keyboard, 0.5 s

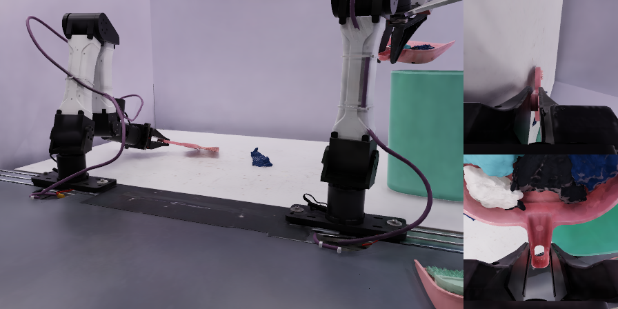R 340 -14 889, 20 94 27, 65 8 -76, 25. L -212 243 1218, 57 31 76, 17 -95 26, 8. Camera 280, 0 23 97, 100 0 0

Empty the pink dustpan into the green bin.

R> a77 w24 q15 j1 x25 L> x8
